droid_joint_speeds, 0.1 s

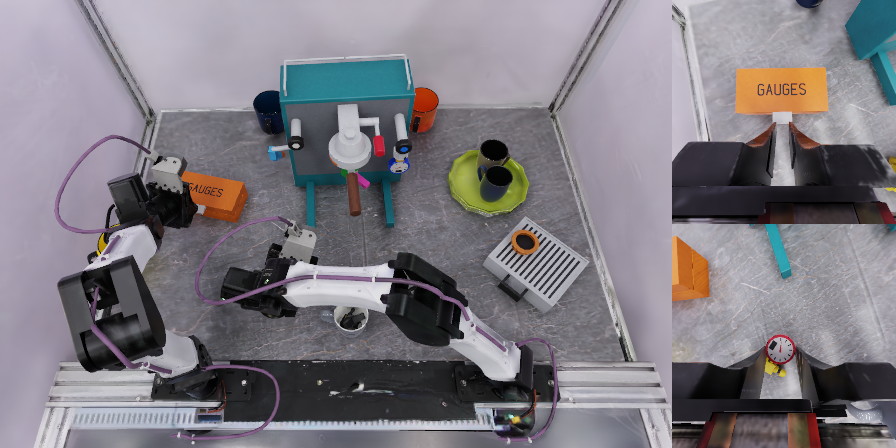R joints 75 133 108 -56 50 91, 219 136 56, 75 -8 -65, -26 -95 -18, 45. L joints 21 84 42 2 28 22, 371 372 94, 80 -20 -57, -24 -97 0, 17. Camera -162 11 952, 49 3 -87, 1 -100 -2

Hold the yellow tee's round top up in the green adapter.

[0.02, -0.04, 0.32, -0.46, 0.02, -0.07, 1.00, -0.01, -0.25, 0.02, -0.49, 0.31, 0.28, 0.52]
